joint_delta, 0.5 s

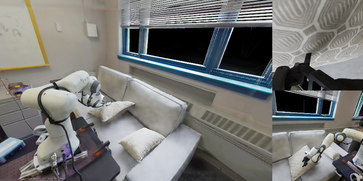R joints 38 84 16 -77 8 186 -43, 461 586 145, 17 47 -87, -94 33 0, 85. Camera -9 -603 998, 62 65 -44, 73 -68 4

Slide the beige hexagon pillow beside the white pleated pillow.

R419416490301489553477500
